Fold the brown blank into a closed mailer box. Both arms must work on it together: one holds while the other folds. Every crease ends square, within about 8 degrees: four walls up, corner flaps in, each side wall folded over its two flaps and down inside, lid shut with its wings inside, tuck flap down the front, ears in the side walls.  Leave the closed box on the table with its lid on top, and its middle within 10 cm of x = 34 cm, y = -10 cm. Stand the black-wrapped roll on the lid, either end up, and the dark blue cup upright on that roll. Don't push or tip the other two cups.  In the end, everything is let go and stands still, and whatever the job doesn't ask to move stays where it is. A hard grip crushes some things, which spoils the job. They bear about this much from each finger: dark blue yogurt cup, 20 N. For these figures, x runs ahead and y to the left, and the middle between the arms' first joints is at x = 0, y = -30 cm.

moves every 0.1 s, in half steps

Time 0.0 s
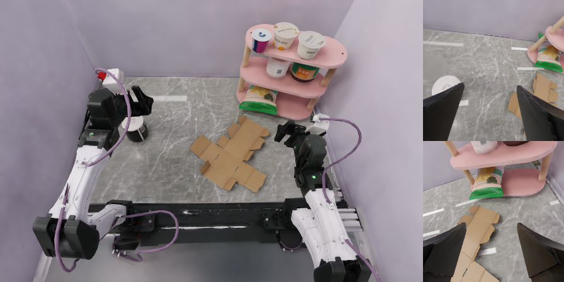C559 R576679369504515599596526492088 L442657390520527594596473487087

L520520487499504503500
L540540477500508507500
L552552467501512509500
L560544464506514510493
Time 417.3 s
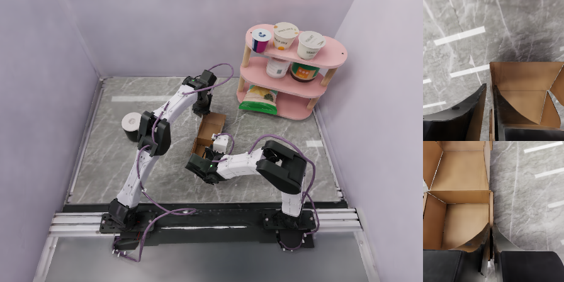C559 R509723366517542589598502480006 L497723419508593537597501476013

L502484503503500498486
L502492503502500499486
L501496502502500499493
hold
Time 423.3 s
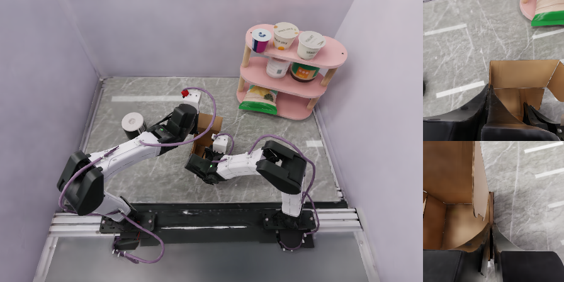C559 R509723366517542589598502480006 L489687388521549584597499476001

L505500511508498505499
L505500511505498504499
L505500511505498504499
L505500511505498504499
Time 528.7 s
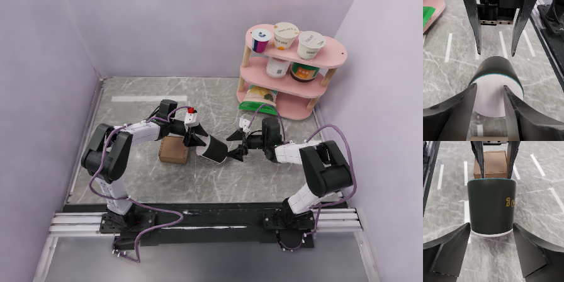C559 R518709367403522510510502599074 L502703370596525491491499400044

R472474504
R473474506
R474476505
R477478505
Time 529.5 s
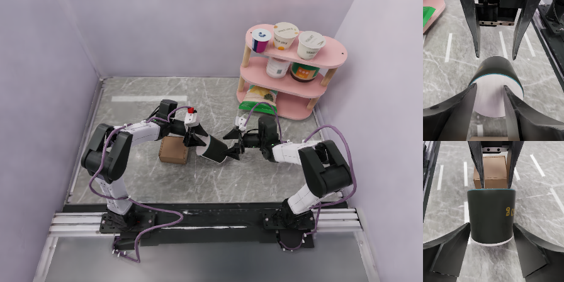C559 R515707367403522510511502599074 L502703370596525491491499400044

R489484502
R491486501
R496494498
R500500496
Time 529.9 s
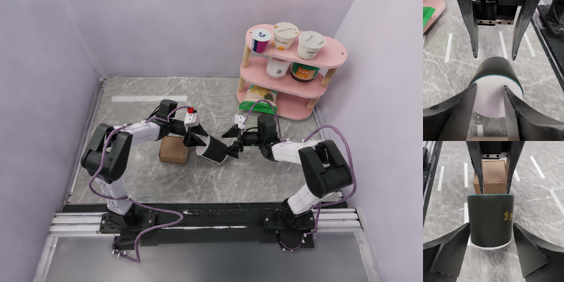C559 R514706368403521510510501599074 L502703370596525491491499400044

R500500496
R500500496
hold
hold
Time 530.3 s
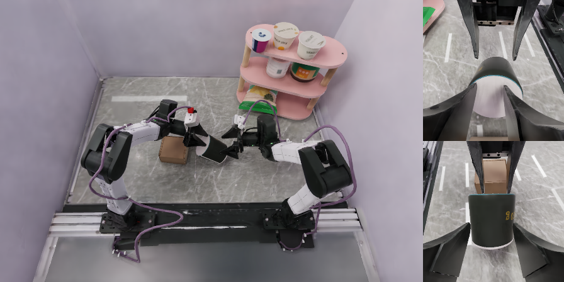C559 R514706368403521509510503599074 L502703370596525491491499400044

hold
hold
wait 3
R497502499 L509500499
R493504500 L515498498
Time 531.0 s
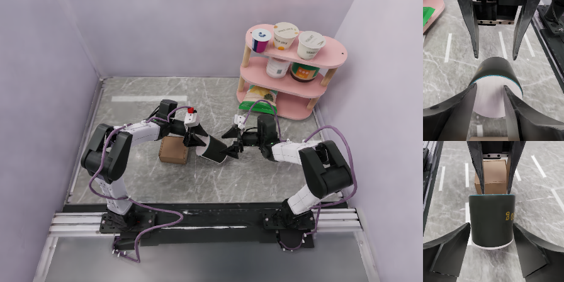C559 R514706367403521509510503599074 L502703370596525491491499400044

R489504502 L522496498
R488504503 L528494499
R489504505 L532494498
R487506506 L533494503
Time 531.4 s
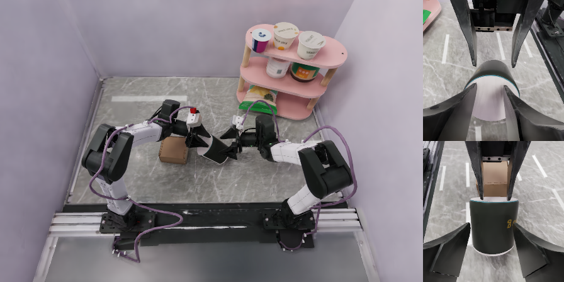C559 R512706367403521509510503600074 L504701368596524489489498401044

R493506507 L530496509506496501500
R500508507 L529498512506494501500
R507508507 L527500513506494501500
R512510507 L526504514504492502500
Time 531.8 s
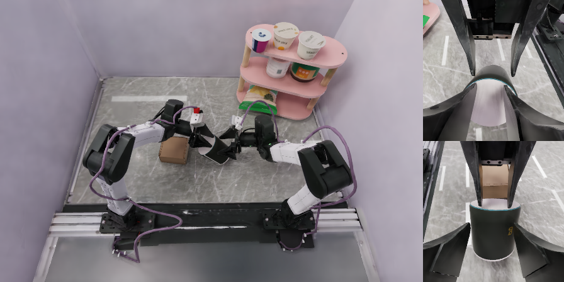C559 R511705367403521509509502600074 L508700367596523488488498401044

R513510506 L526506514504492502500
R514512503 L526508514504492502500
R518512503 L527510513504494502500
R520512501 L529512515502494503500
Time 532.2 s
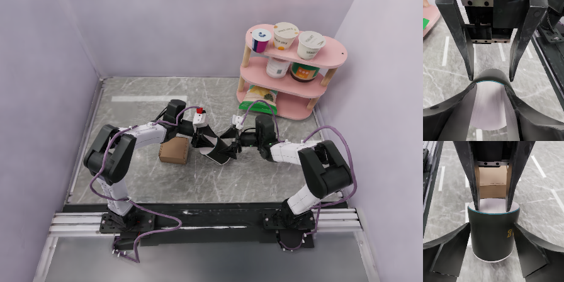C559 R512705367403521510511502599074 L510699367597523488488499401044

R528516496 L522514517502494503500
R535520492 L516518518502492503500
R542526487 L499522517500492504504
R546528483 L487522518500492504500
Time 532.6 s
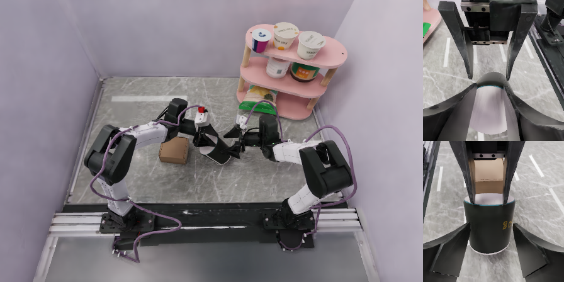C559 R516707368403521511512502599074 L512698367597523488488500401046

R545528481 L474522519500494504509
R542528480500494500500 L466522517499494506507
R541530479500494500500 L459520514498494504510
R540532477500492500500 L458516508499496503506
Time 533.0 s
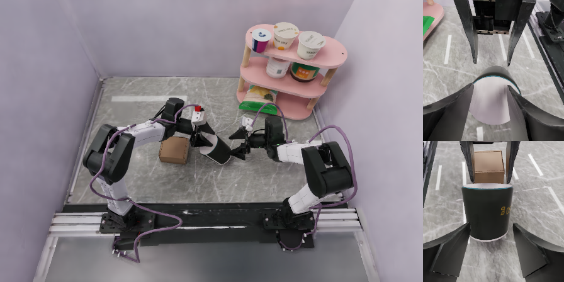C559 R522709368403522512512501599074 L508699369597524491491499400057

R533530477498494501500 L473524496499492498509
R528528477498494501500 L485536484500488496506
R523528476497494502500 L494550475498484494509
R522528479497494502500 L501550483500480493505
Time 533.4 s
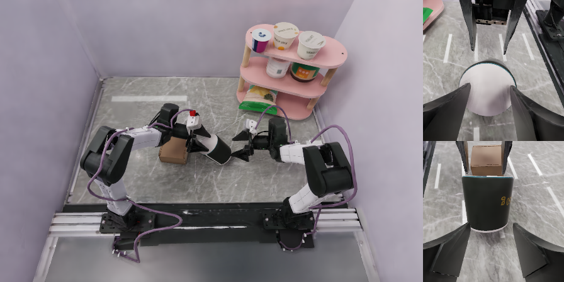C559 R526711368403522512512500599074 L504704366597523494494496400067

R525526479495494503500 L506542494506474491508
R525528479494494502500 L512538497508472490505
R534528476494494502500 L515540502506478491500
R543526475494494502500 L515542509504482495500
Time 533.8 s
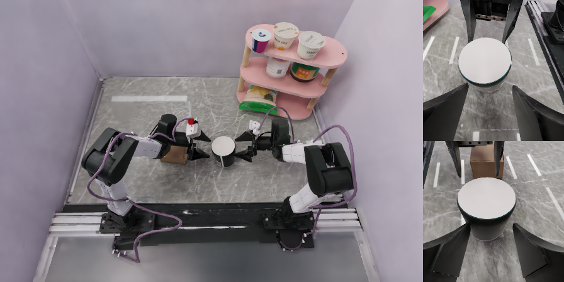C559 R529712367403522512512499599074 L505707364598518501501499400073

R539526475510492501500 L516548514502486499500
R526522478528490499500 L513552509500488500500
R515518479544488498496 L512556504499490503500
R512520478551488498500 L513560501499490503500
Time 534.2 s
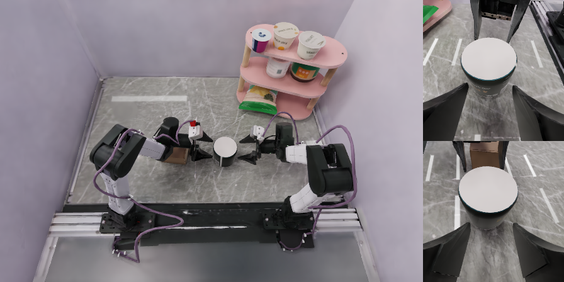C559 R533716366404524513510488599072 L508711365599517503503500400073

R513516482557488499493 L507550500498490504500
R513512491562488501500 L503538501499490503500
R513510494564488500494 L498530501497490502500
R511512495564488500500 L497528502497490502500
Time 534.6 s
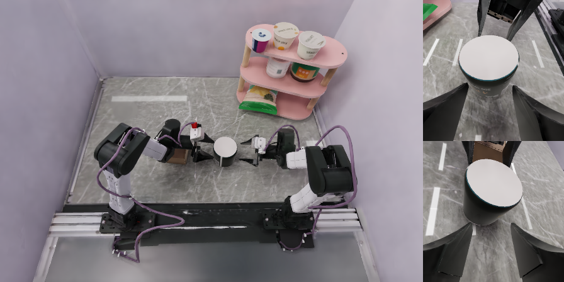C559 R535718365404522515506462592065 L509713365599516503503501400073

R512516492563488498494 L497530499495492503500
R512516492563488498495 L497532499496492505500
R513514491563488498493 L496530498496492505500
R512512492563488498500 L497518499498494504500
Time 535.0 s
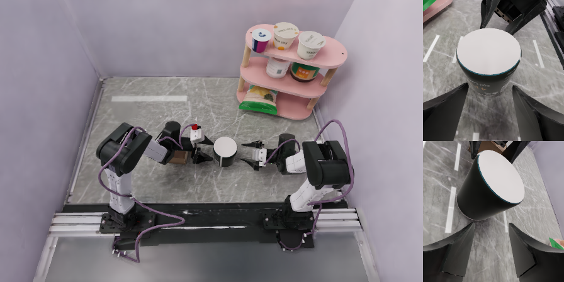C559 R536720366404521517501441581059 L508716365598518505506499400073

R508508490548490500500 L501506502
R505502490532492501500 L502498503
R502498489518494503500
R504498488509496504500
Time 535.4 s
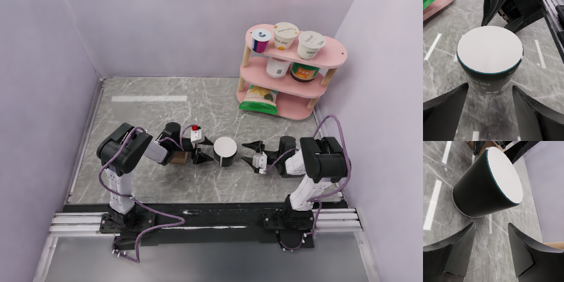C559 R537721366404519518498426567057 L508717365598519508508499400073

R503504486502496503500
R503506482
R502508485
R501508487
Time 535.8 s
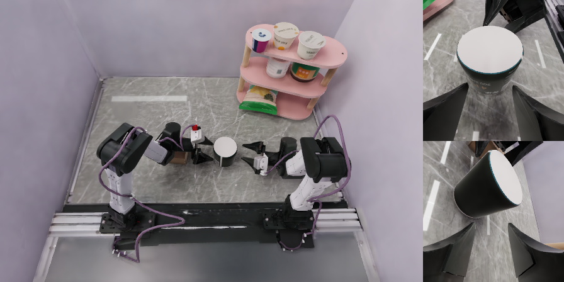C559 R537721365403518518498425566057 L508717365598519508508499400073

R500506493
R501504497
hold
hold
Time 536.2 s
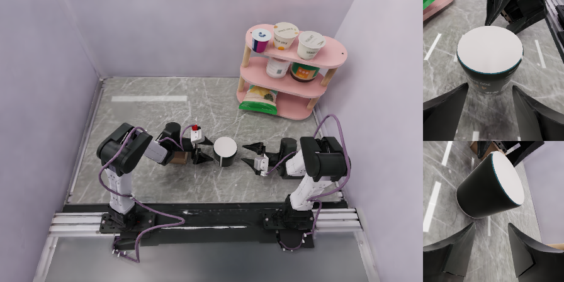C559 R537721365403517517498425566057 L508717365598519507508499400073

hold
R492502503 L508498502
R484502505 L515498502
R475502509 L521498503
R471500511 L524498508
R477498512 L516500511
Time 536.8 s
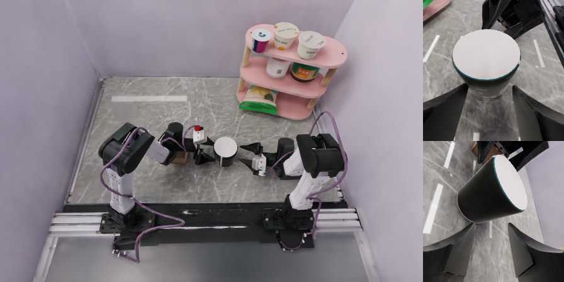C559 R535722364403517515497426567057 L511717365598518505506500400073

R481496515502506499500 L513500513
R484496515503506498500 L511500510
R481498515502506499500 L513500509
R483498514502506499500 L513500509
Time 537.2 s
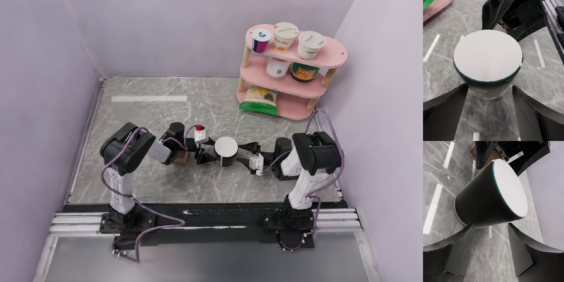C559 R532722365403517515498426567057 L512717365598519506507500400073

R484498512502506499500 L514498507
R482496509 L515498505
R483496506 L515496505
R484496505 L513496501
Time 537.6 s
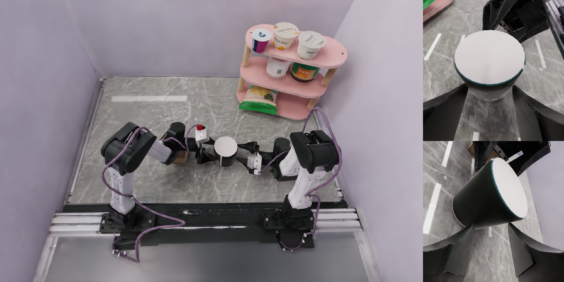C559 R531722366403517517499426567057 L513717366598519508508500400073

R486496504 L513496501
R488496503 L512496500
R488494503 L512496500
R489494502 L512496500
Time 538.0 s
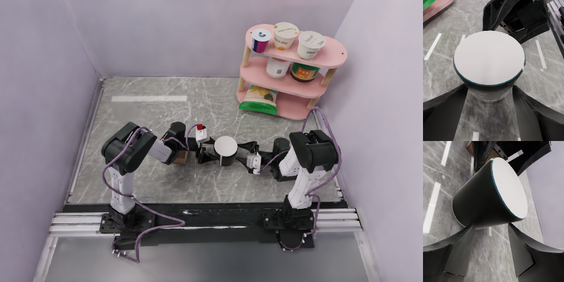C559 R531722367403518518499426567057 L513717367598519508508499400073

R488494500 L509496499
R489494498 L508496497
R491494496 L508498495
R491494494 L507496493
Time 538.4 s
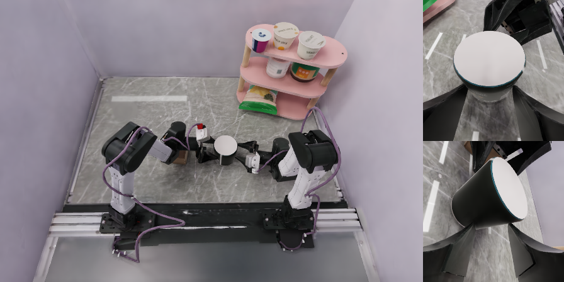C559 R531722368404518520500426567057 L513718367598519509510499400073

R493494493501494502500 L507496493
R493494493503494501500 L506496491501506497500
R493494493503494501500 L506496491501506497500
R493494493503494501500 L506496491501506497500
R493494493503494501500 L506496491501506497500
R493494493501492502500 L506496491501506497500
R493488493501492502500 L506490491502506496500
R493484493503492501500 L505484490502506496500
R487480494503492501500 L501480490502504496500
R482476495504492502500 L495476492
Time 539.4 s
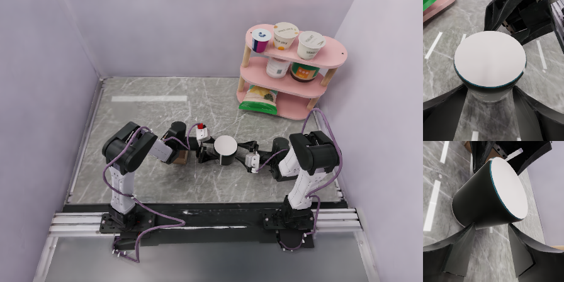C559 R531722367404519521500427569057 L513718368598520509510499400074

R472474497505490504500 L485474491
R463472498505486504500 L475472490503502498500
R454474499505484504500 L466472491503500498500
R450474499505482504500 L460474490
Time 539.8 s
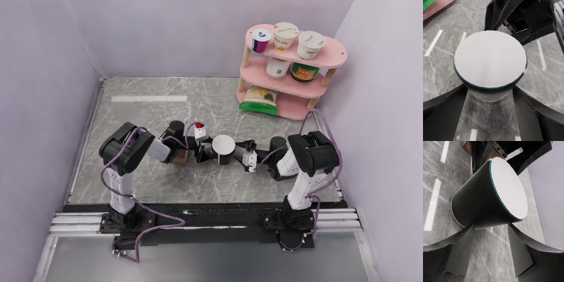C559 R528721368404520520499428569057 L511717368597521511512497401074

R448478497506482506500 L459476488505500497500
R450478499508484505500 L460476490507500496500
R448478500508482505500 L457476489508500495500
R448478500509484506500 L459476491508500495500
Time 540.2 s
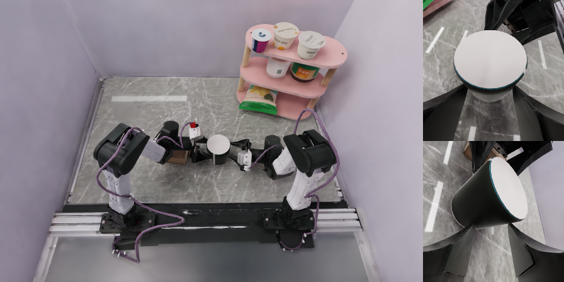C559 R523721368404521518497428570057 L505717368597522513514496401074

R458478501509484506500 L469476489508502495500
R462480500509484506500 L473476491508502495500
R464478499509486506500 L475476490508502495500
R462478500509484506500 L472474489510502494500
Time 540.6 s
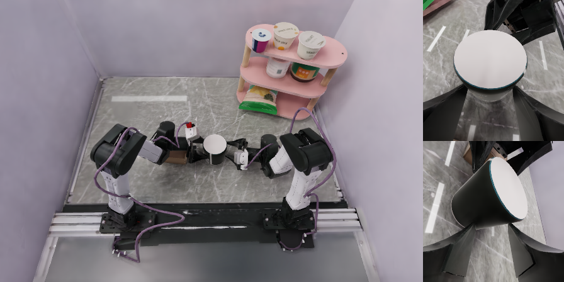C559 R519721369403521516496428570057 L502717368596522515516496401074

R466478498509486506500 L476474489510504494500
R467478500509486506500 L477474491510504494500
R467478500509486506500 L477474491510504494500
R464478499509486506500 L475474490510502494500
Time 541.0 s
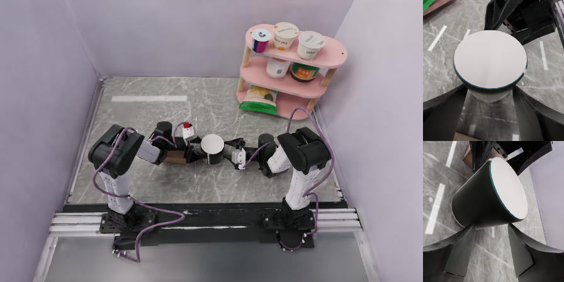C559 R517721369403520515495428570057 L500717368596522516517496402074

R467478500509486506500 L478474488510504494500
R473478498508488505500 L484474489510504494500
R479478497508488505500 L489474490510504494500
R480478499509488506500 L491474489510506494500
